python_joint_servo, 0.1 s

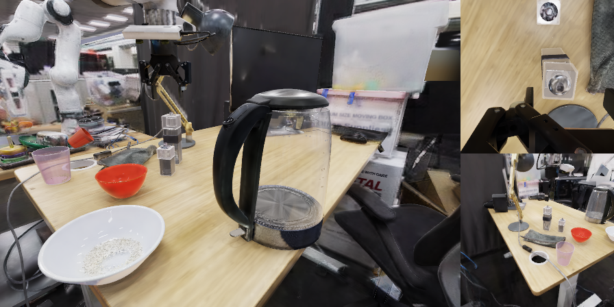R joints 0 19 3 -104 0 125 -19, 646 35 204, 3 1 -100, -36 93 0, 76. Camera 126 -435 268, 85 43 -32, 46 -89 2
arm.servo_j([0.008, 0.338, 0.047, -1.810, -0.002, 2.190, -0.334])
arm.gripper.move(0.076)

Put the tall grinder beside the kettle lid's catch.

arm.servo_j([0.016, 0.408, 0.045, -1.725, -0.014, 2.140, -0.322])
